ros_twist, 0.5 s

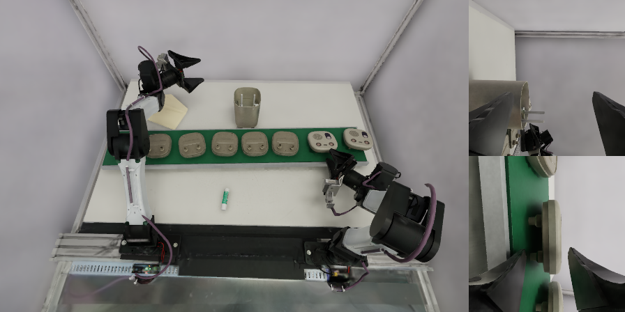R 317 -306 95, 68 70 -19, 26 2 97, 44. L 616 197 211, 69 -73 -1, 3 0 100, 88. Camera -124 11 844, 50 3 -87, 5 -100 -1

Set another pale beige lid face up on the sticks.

right_twist: {linear: {x: 0.018, y: 0.005, z: -0.007}, angular: {x: 0.00, y: -0.01, z: 0.02}}
right_gripper: {position: 0.045}
left_twist: {linear: {x: 0.000, y: 0.000, z: 0.000}, angular: {x: 0.00, y: 0.00, z: 0.00}}
left_gripper: {position: 0.088}
